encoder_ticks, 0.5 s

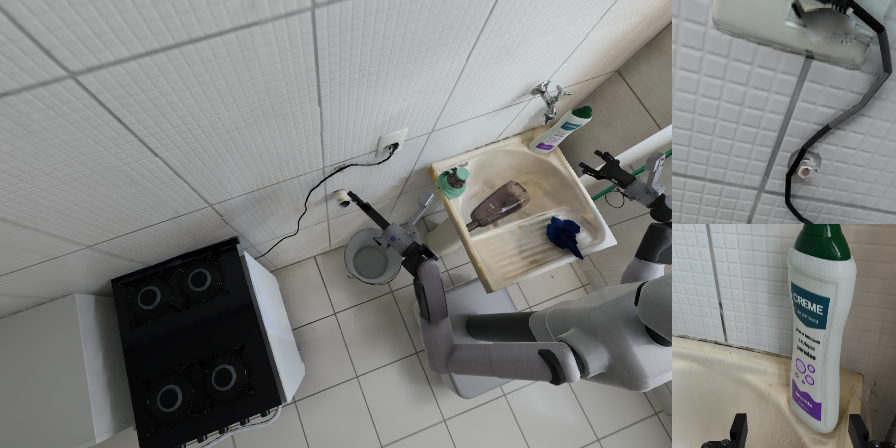R joints -4 10 33 -125 -1 47 50, 468 -316 167, 92 27 -27, 28 -96 -1, 70. L joints -16 42 -10 -103 45 30 -36, 577 513 283, 92 38 -12, 0 -30 -95, 36. Camera 264 685 1194, 27 -10 -96, -34 -94 0
2002,2162,2426,624,2036,2580,2617,70,1864,2528,1937,875,2555,2384,1638,36

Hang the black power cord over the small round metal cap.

done
